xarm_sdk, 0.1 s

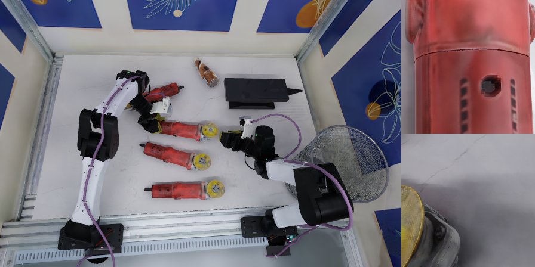R 345 -174 66, 66 58 -48, 31 -80 -52, 47. L 399 80 33, -34 -54 -77, -94 20 28, 50. Camera -18 23 925, 39 -10 -91, -6 -99 9
right.set_servo_cartesian([345.3, -174.1, 66.5, -132.9, -44.9, -15.7])
right.set_gripper_position(422)
left.set_servo_cartesian([399.4, 79.6, 33.0, 160.0, -35.5, -90.3])
left.set_gripper_position(444)

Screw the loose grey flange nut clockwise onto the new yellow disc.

right.set_servo_cartesian([345.4, -190.3, 63.7, -174.3, -50.0, 31.0])
right.set_gripper_position(426)
left.set_servo_cartesian([399.5, 79.6, 33.0, 159.9, -35.6, -90.3])
left.set_gripper_position(76)
